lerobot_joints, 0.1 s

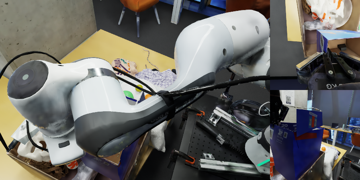R joints 11 40 39 -63 -29 92 -133, 602 382 448, 0 -11 -99, -4 -99 11, 7. Camera 371 536 1010, 26 -57 -78, -91 -41 0
{"j1.pos": 10.7, "j2.pos": 40.5, "j3.pos": 38.7, "j4.pos": -63.2, "j5.pos": -28.5, "j6.pos": 91.8, "j7.pos": -132.6, "grip.pos": 8}

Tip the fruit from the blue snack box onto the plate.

{"j1.pos": 10.2, "j2.pos": 44.1, "j3.pos": 37.6, "j4.pos": -66.9, "j5.pos": -29.4, "j6.pos": 97.3, "j7.pos": -131.9, "grip.pos": 0}
